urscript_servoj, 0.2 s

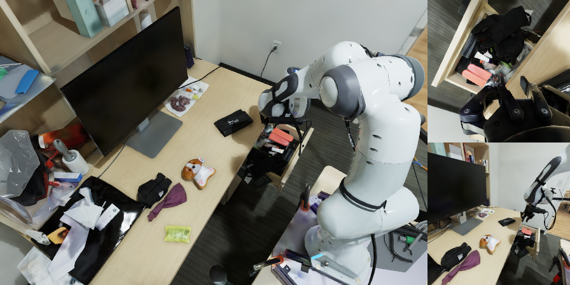R joints -40 23 2 -132 13 160 0, 428 -340 56, 11 1 -99, 76 64 10, 38. Camera 158 441 1056, 35 -45 -82, -79 -61 0
servoj([-0.7055, 0.4097, 0.0292, -2.2953, 0.2211, 2.7873, 0.0062])
rq_move(146)

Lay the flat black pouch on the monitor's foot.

servoj([-0.6012, 0.4299, -0.0092, -2.2614, 0.2809, 2.8012, 0.2945])
